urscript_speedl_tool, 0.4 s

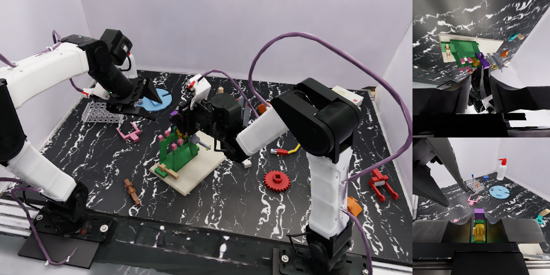R -85 563 683, -76 3 65, 65 1 76, 23. L -146 523 662, 36 88 31, 26 -41 87, 47. Camera 716, 0 69 72, 100 0 0

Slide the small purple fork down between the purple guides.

speedl(in_tool([-0.039, -0.009, -0.007, 0.03, -0.01, 0.00]), a=5) # right
rq_move(255) # right
speedl(in_tool([0.000, 0.000, 0.000, 0.00, 0.00, 0.00]), a=5) # left
rq_move(123) # left
